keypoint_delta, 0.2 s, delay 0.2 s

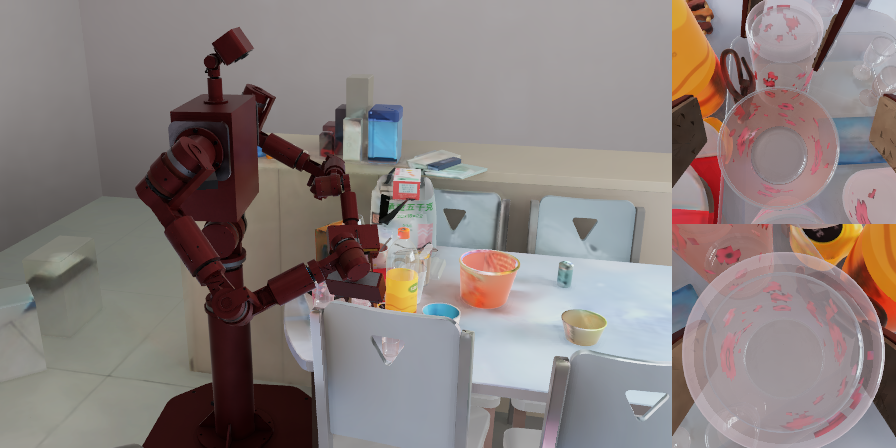R 69 820 1620, 19 83 53, 94 0 -34, 60. L 57 774 1713, 9 72 -69, -99 -3 -15, 74. Camera 897, 0 34 94, 100 0 0

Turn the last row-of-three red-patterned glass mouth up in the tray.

R499485500538501486461501513 L505454523503478480486523519
